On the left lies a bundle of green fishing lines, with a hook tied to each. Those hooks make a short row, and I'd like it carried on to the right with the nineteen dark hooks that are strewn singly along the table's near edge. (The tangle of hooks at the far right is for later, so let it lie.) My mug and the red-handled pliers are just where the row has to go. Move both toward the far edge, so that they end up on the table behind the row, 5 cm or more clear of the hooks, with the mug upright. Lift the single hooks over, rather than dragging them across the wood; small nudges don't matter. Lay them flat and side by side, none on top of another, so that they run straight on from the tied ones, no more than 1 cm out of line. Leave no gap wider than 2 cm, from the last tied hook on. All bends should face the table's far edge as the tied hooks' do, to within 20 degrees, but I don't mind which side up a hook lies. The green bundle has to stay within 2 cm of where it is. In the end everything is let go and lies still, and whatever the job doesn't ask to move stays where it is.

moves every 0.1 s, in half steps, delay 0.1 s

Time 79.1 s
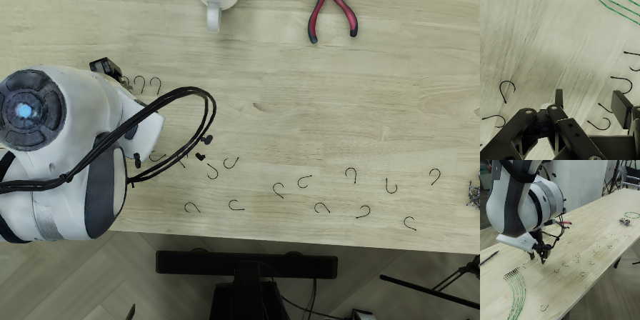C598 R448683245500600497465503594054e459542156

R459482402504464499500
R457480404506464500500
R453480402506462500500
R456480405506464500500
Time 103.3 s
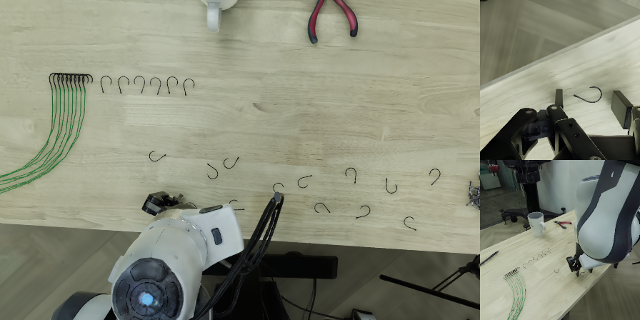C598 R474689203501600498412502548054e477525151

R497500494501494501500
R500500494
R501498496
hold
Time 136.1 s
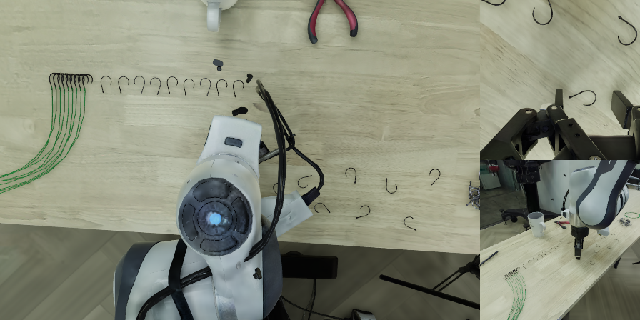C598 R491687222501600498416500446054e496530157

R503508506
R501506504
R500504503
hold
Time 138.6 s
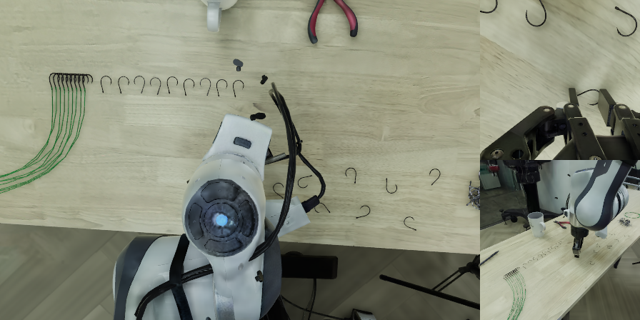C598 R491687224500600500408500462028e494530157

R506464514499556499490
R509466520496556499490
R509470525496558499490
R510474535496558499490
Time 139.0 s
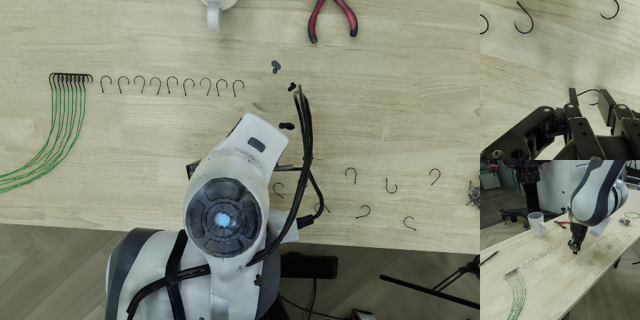C598 R492684227501600501401501488028e492529156

R511478540494558500490
R511484545494556500490
R513490549496556501490
R514498551496556501490
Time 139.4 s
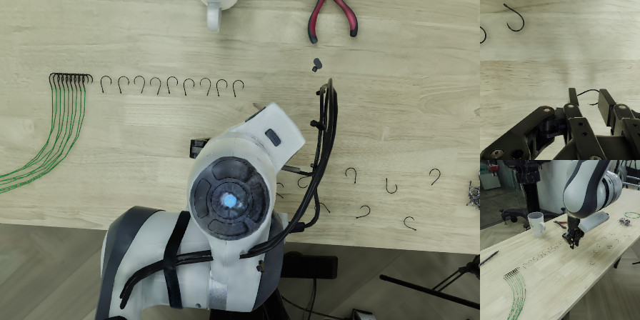C598 R494680233501600501401500516028e490529156

R513504549494558500490
R513508549494558500490
R511510548494558500490
R510510547494556500490
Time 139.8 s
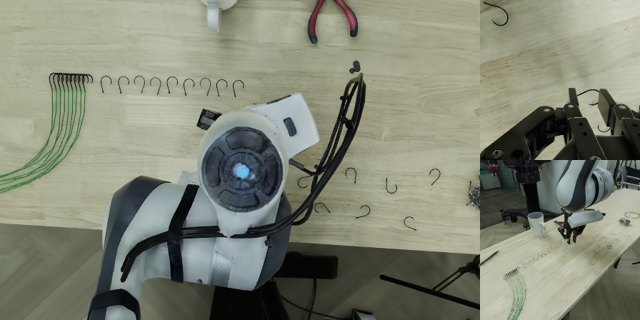C598 R497680240500600501410500543028e488532158

R510510544494556500490
R509510542494556500490
R509510540494558500490
R507510538494558500490
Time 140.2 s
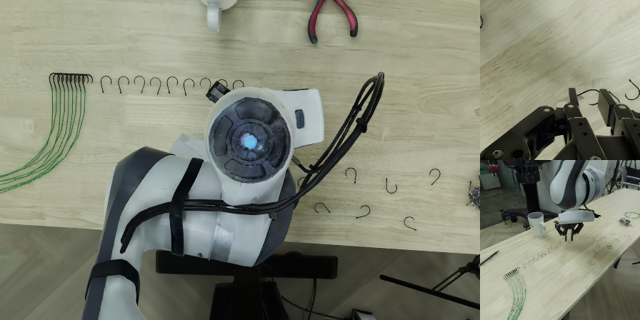C598 R499681246500600501425499566028e486536160

R507510535494558500490
R507512533494556500490
R506512531494556500490
R504514527494558500490
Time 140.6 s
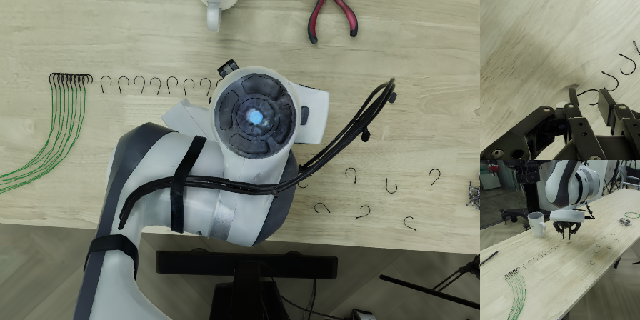C598 R500681251500600501446499584028e484539162

R504516524496558501490
R501518518496558501490
R501522513494556500490
R499520507493556501490
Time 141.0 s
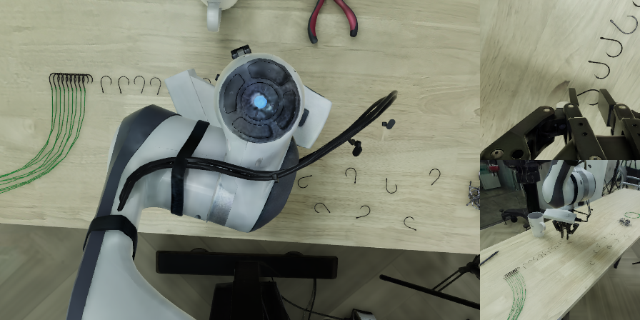C598 R501683254500600501472499596028e482542164

R499520504493556501490
R497516503494558503490
R499514501496558501490
R497514500494558500490
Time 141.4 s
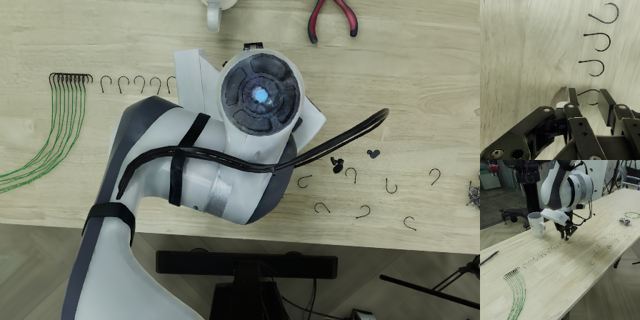C598 R501685254500600501500499600028e480545165

R496514499494558500490
R494514500493542501490
R494512500494526503490
R497510500494514503490
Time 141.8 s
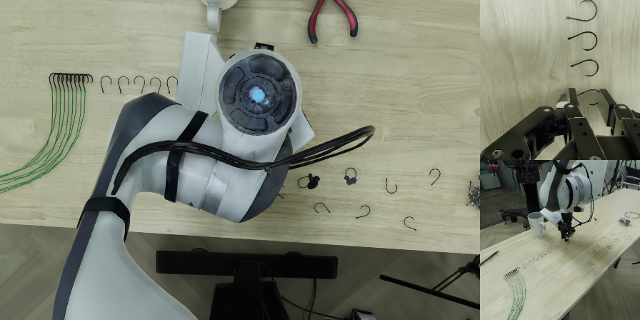C598 R501686254500600501521499598028e478546165

R499508499494510503490
R499506499494506503490
R497506500494506503490
R497506500494506503490
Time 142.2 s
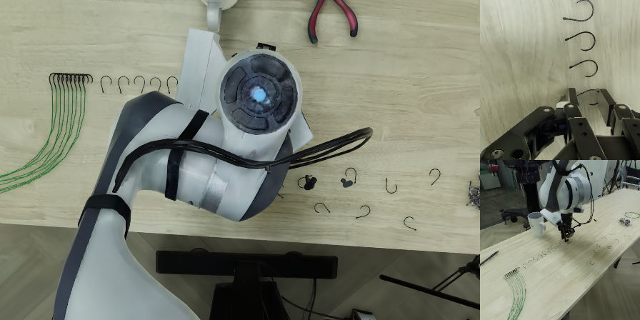C598 R501687254500600501523499597028e477547165

R497506500496504501490
R499506501
hold
hold
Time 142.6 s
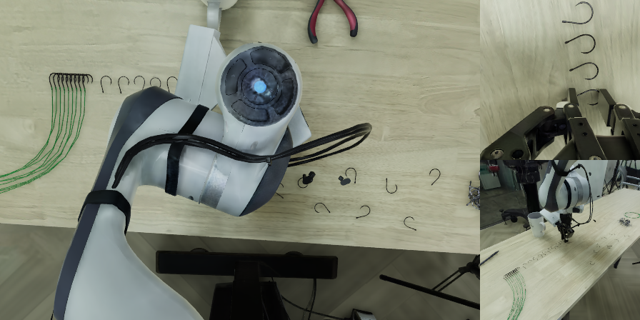C598 R501688254499600499525501597028e477548165

hold
hold
hold
hold
R499498499500500500526
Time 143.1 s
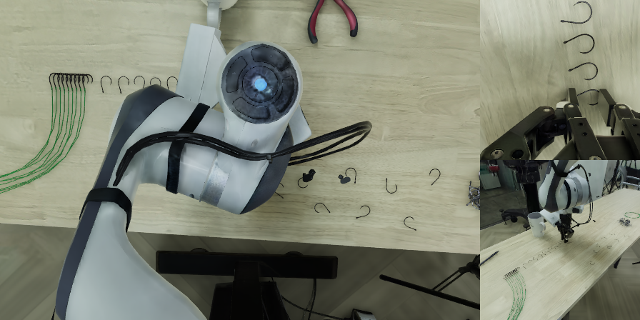C598 R501688254499600499525501597028e477549166

R499498499500500500526
R499486499500500500526
R500476497500500500519
R497466480500484500510
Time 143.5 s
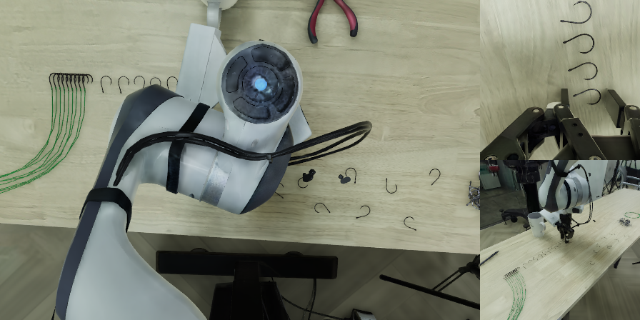C598 R501688255499600499525501597053e478548165

R493458462500468500500
R487460428499454499500
R484464400499448499500
R484472411500458500500
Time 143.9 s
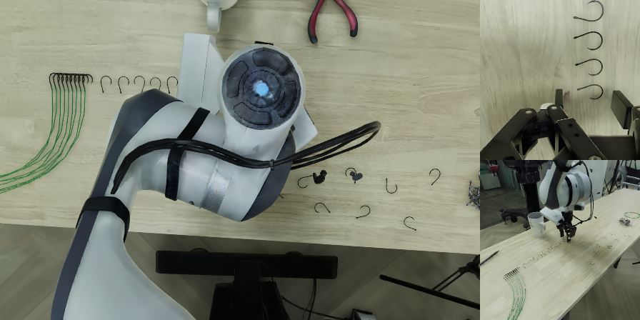C598 R501684250499600498510502600054e478544164

R481476405503458500500
R481478400504456499500
R486482410504462499500
R483482401504458499500
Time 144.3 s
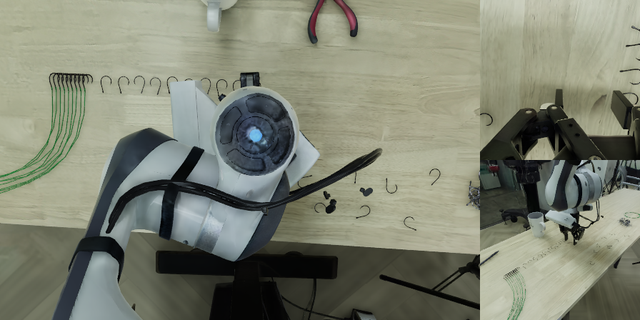C598 R499684239499600497492503600054e478537160

R484480397504454499500
R486480410504460499500
R484480405504458499500
R486478401506452500500
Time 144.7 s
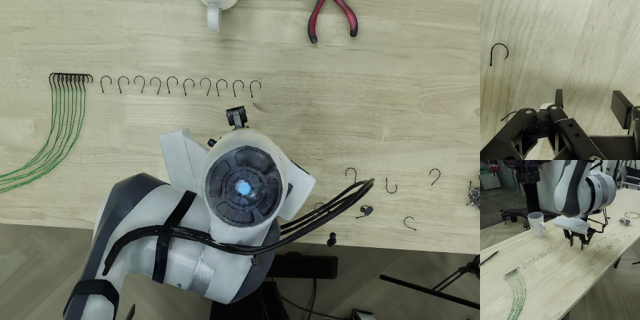C598 R497684227500600496474504596054e479531156

R489480418506460500500
R489480415506456500500
R490482417506454500500
R491482432506462500500
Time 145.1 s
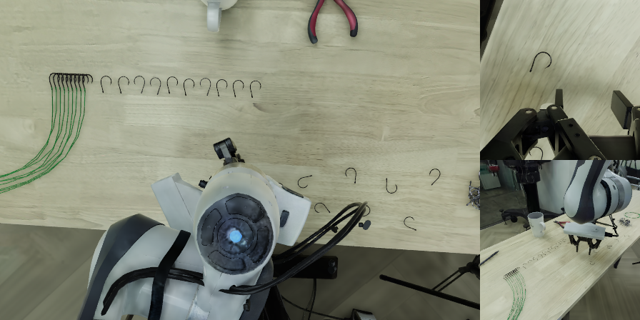C598 R495684217500600496456503590054e480526153

R493486436506458500500
R493488442506456500500
R494488449506460500500
R497494458507460499500
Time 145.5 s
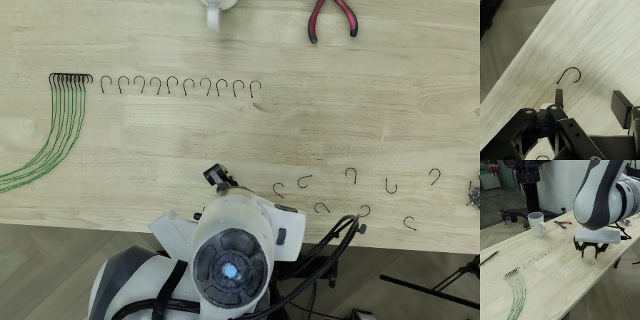C598 R493685209500600496441503580054e482524151

R497498466507458499500
R497500472507460499500
R499498479506470500500
R500500486506466500500
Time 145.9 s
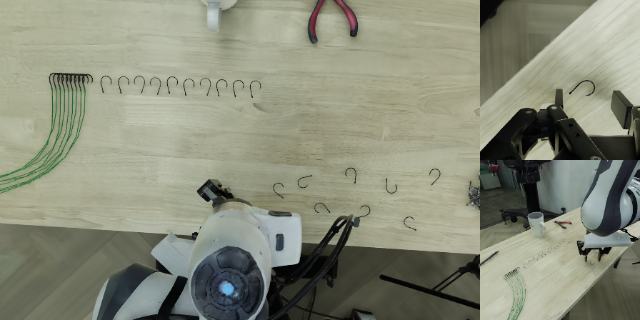C598 R493686205500600496429503570054e484524151

R500502492506458500500
R501504493507462499500
R500506494507456499500
R500508494507448499500
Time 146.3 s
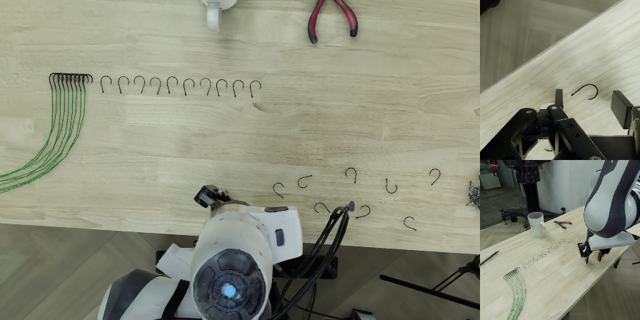C598 R493687205500600496418502557054e487524152

R499506493506458500500
R500506494506474500500
R499504496506484500500
R497502497507488499500
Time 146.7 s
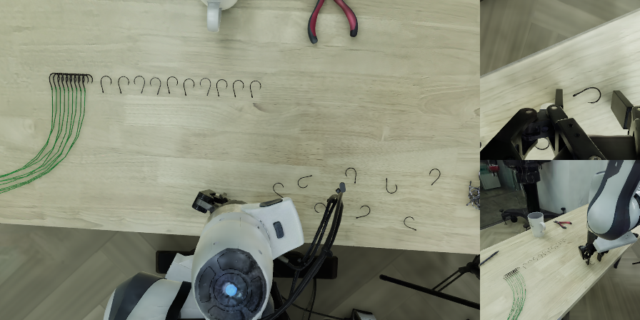C598 R493688204500600496411502546054e488525153

R497502497507490499500
R497500497507492499500
R497500497507492499500
R497500497507492499500
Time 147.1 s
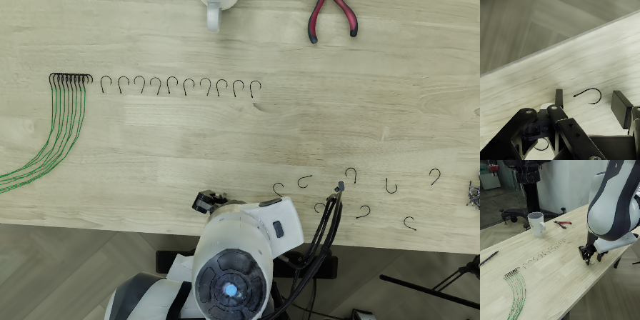C598 R493688204500600497411502545054e488525153

R499500496504494499500
R500500494
hold
hold
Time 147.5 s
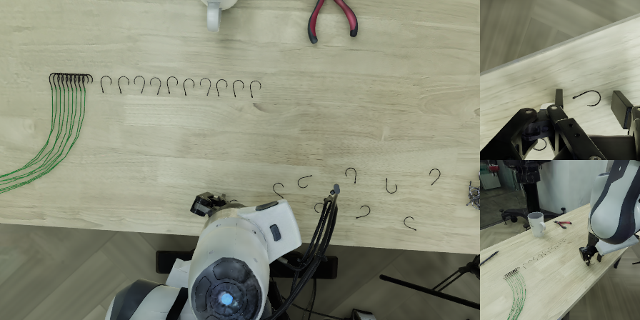C598 R493689204501600499409501542054e488525153

hold
hold
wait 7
R499496501500500500460
R499496501500500500460
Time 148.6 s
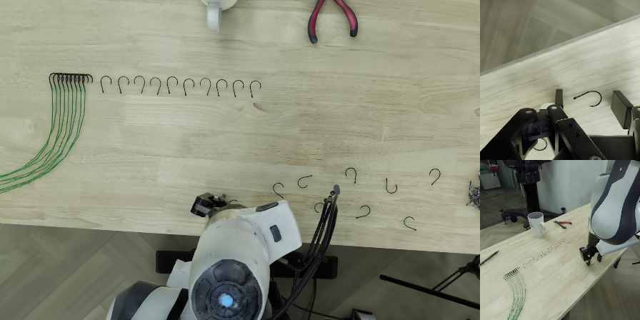C598 R493689204501600499409501542052e488525153

R499496501500500500460
R500496500500500500460
R499498499500500500468
R500500497500500500472
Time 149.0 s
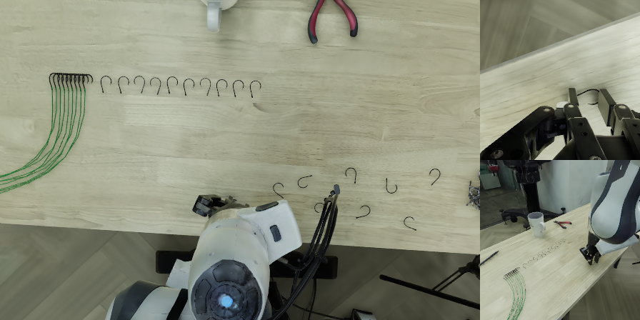C598 R493688204501600499409501542028e488524153

R500500497500500500472
R500488497500500500472
R501478499
R506466514499516501490
R510458527499532501490
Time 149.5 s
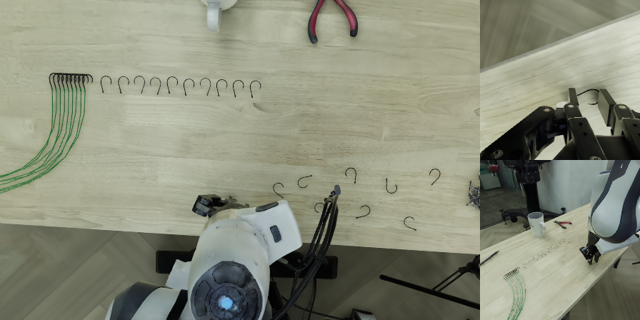C598 R493687205501600500410501543028e488523152

R517462551497544500490
R521468575497550500490
R513482566497540500490
R513494575497540500490
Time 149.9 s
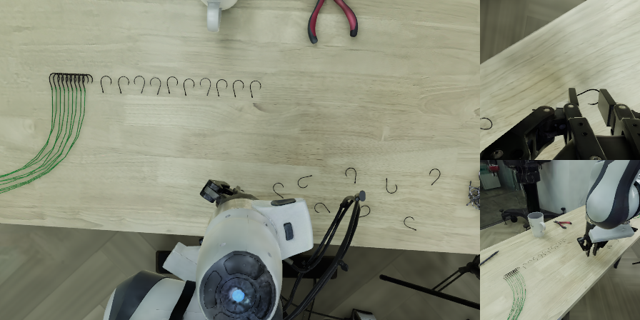C598 R496680213501600500420500560028e488521150

R516506581496542501490
R517512574497538500490
R520520585497540500490
R523524590496544499490
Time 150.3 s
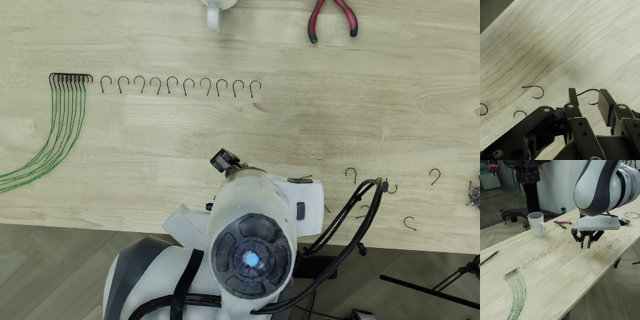C598 R499678222500600501432499573028e487523151

R517524582496538499490
R517524588496540499490
R517524593497544500490
R514522579497536500490
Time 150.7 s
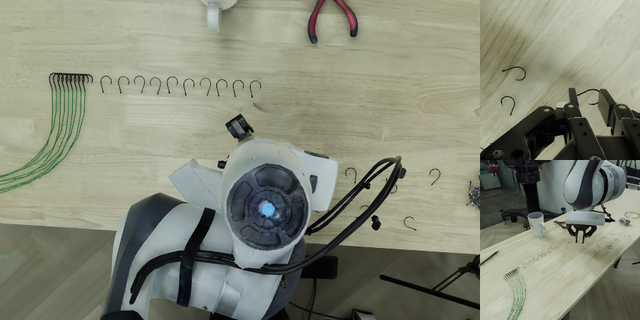C598 R503678233500600500448500585028e486528155

R516524583497540500490
R514526582497544500490
R509526568497536500490
R509528565497538500490
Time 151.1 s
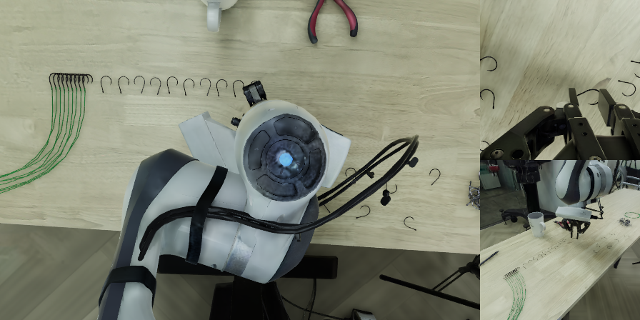C598 R506678243500600500465499594028e486533159

R506530559497538500490
R504528552496536499490
R503532548496538499490
R499534541497538500490
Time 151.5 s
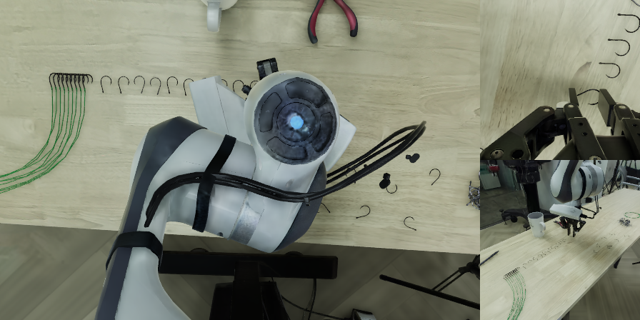C598 R508680249500600500482500598028e485538162

R497536537497536500490
R496532527497524500490
R494532520497528500490
R492532514497536500490
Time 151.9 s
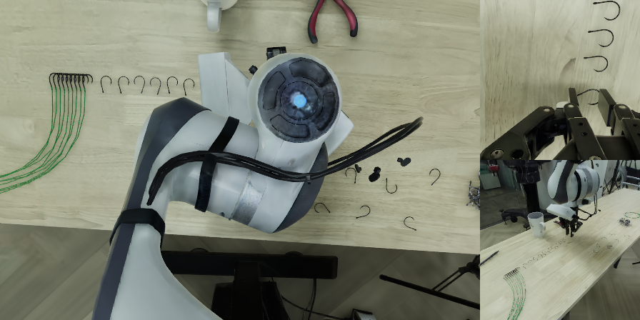C598 R509682253500600500497500600028e484542164

R492530511497534500490
R490528510497540500490
R490526510497548500490
R490524510497536500490
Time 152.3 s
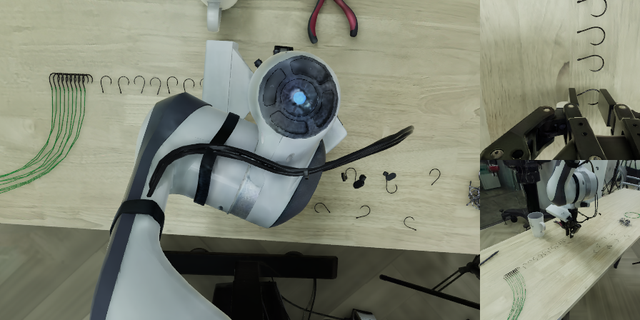C598 R509684253499600500516500599028e483544165

R492522511497522500490
R490522510497512500490
R493520510497508500490
R492518508497506500490
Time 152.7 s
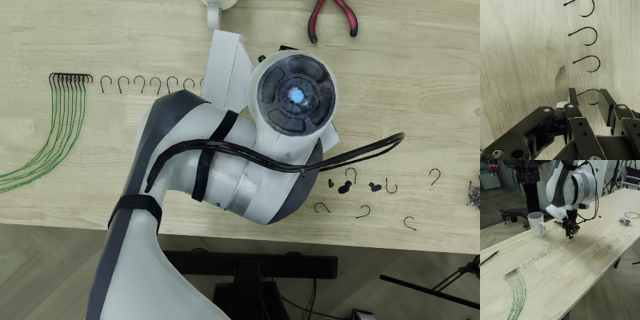C598 R509685253500600500524500597028e482545165

R492518508
R492518508
R490516507
R492516508
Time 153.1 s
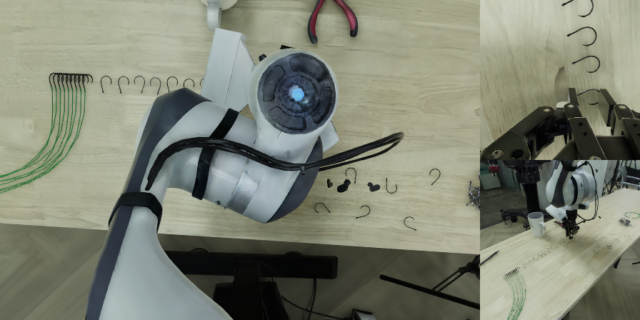C598 R509686253499600499526501597028e481547166

R494512506
R499506504
hold
hold
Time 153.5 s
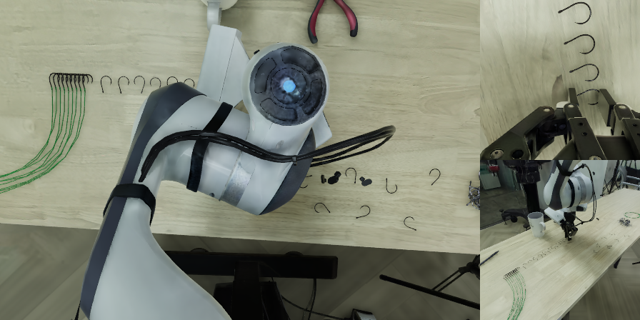C598 R508688254500600499526501597028e480549166

R501496499
hold
R499498496
R497498497
R497498497
R497498497
R499498496
R499498496
R499498496500500503526
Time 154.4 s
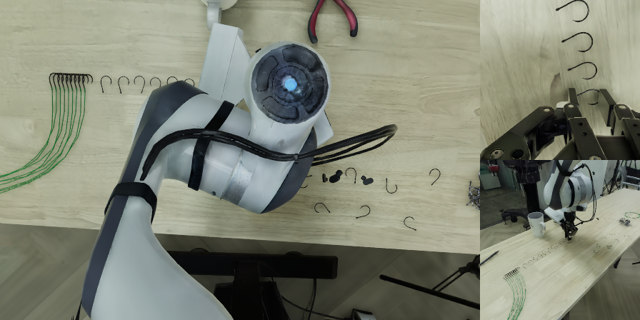C598 R508688254500600499526501596028e480549166

R499498496500500503526
R499482493500500503526
R499468490501498501519
R501460462500486500510
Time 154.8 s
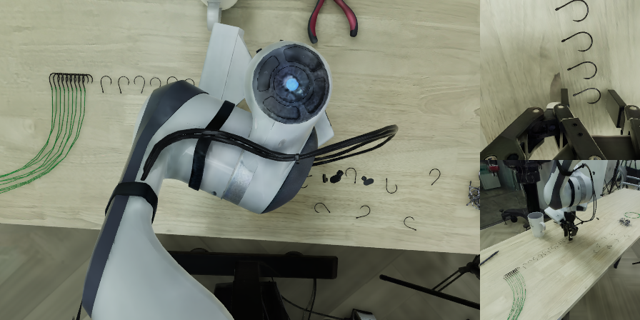C598 R508687255500600499527501596053e480548166

R504458431499474501500
R504466428500472500500
R506474415501470499500
R504482408503468497500
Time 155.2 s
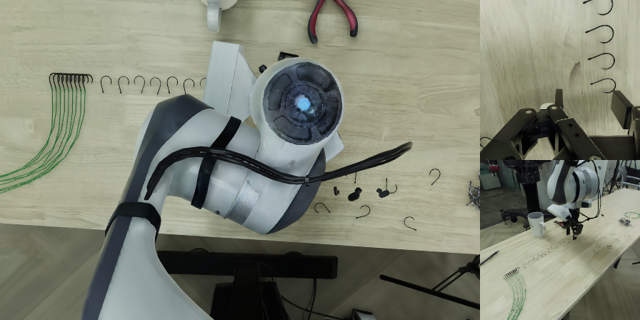C598 R509683247498600497517503599054e481541163

R506488398503466497500
R508490393504466496500
R510488391504464496500
R511486398506464497500
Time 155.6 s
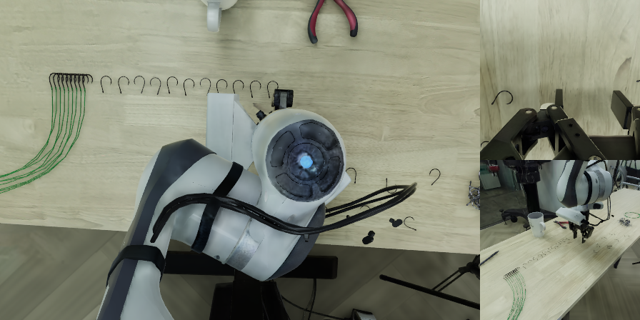C598 R510683232498600497502503600054e482534159

R510486402506462497500
R511488412506462497500
R511488426506466497500
R510496439506466497500
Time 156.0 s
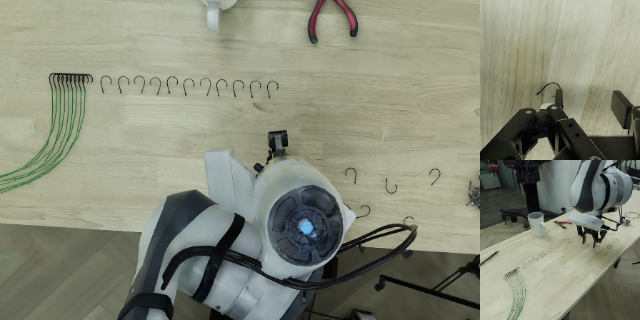C598 R510683218499600496486503599054e485528155

R510500453506466497500
R511502463506468497500
R511502475506474497500
R511504486506472497500
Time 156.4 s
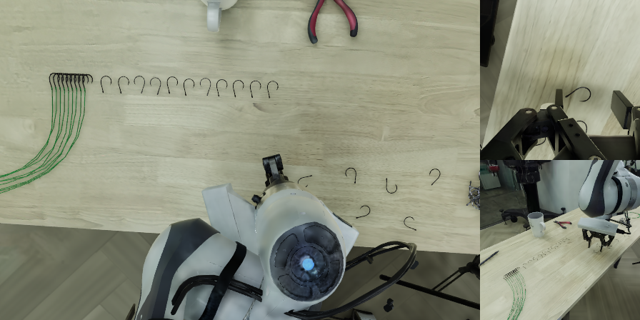C598 R510685211498600496473503596054e487526154

R510506496506470497500
R510510501506468497500
R510508504504474496500
R511510506506482494500
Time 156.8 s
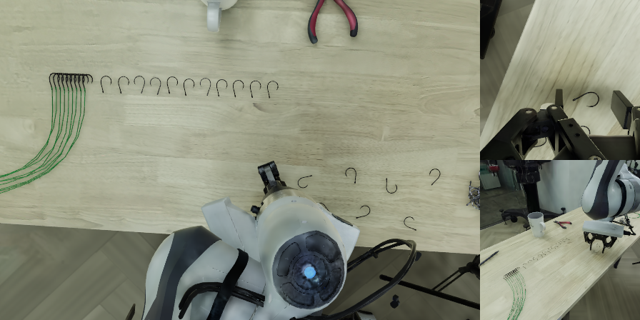C598 R510686210497600496461502592054e490526154

R511512506506488494500
R511512506506492494500
R511514506504494496500
R514512506504494496500
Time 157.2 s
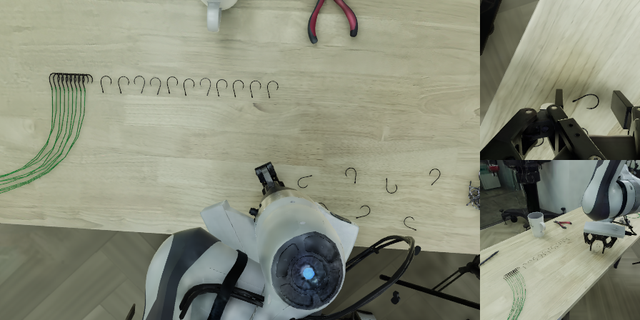C598 R510687210498600497459502591054e490526154

R514512508506494494500
R514510508506494494500
R514510508506494494500
R513510507504494496500
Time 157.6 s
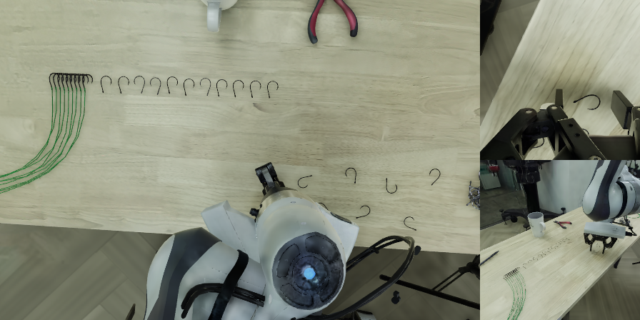C598 R510687210497600497459502591054e491526154

R513510507504494496500
R511510506503496494500
R507506504
R503504503
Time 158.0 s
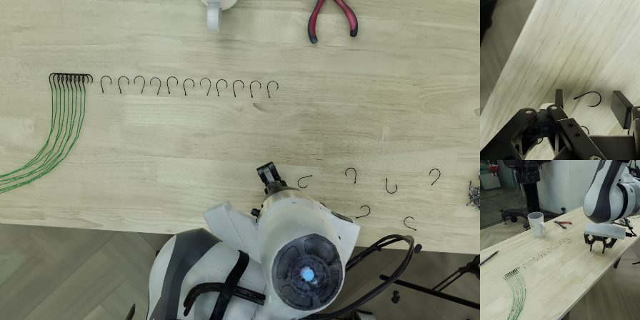C598 R511688210500600499457501590054e491527155

hold
hold
R499498504
R499498504
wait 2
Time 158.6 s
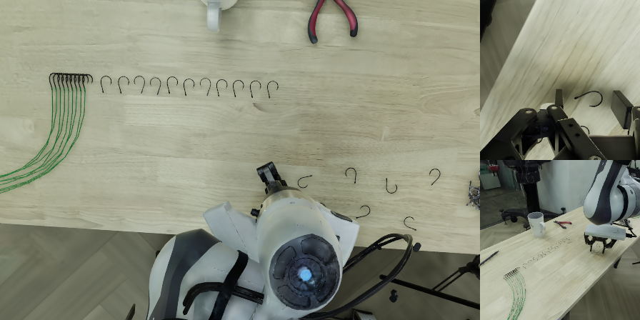C598 R511689210500600499456501590054e491528155

hold
hold
hold
hold
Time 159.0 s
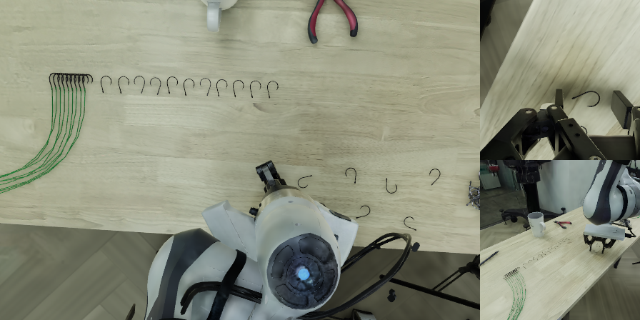C598 R511688211500600499457501590054e491528155

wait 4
R499502499
R499504499
R500504497
R499504499
hold
hold
hold
R499502499499500501460
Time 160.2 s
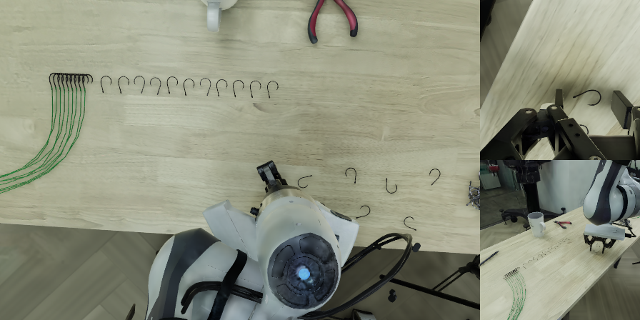C598 R512688211501600499457501590054e490528155

R499502499499500501460
R499500499499500501460
R499500499499500501460
R500502494499500501468
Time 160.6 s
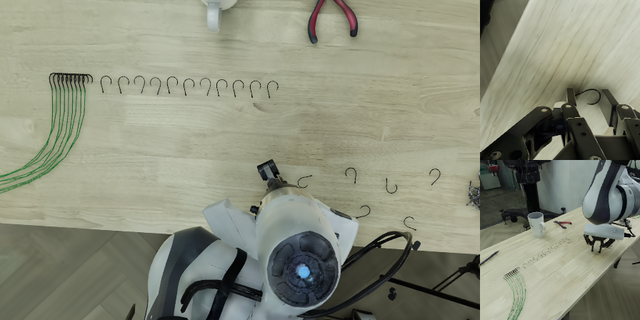C598 R511688212500600499457501590028e490528155

R500502492499500501472
R500502492499500501472
R500502492499500501472
R500502492
R500502492
R501502493
R500502494
R500502494
R500502494
R500502494
R500488497
R501472499
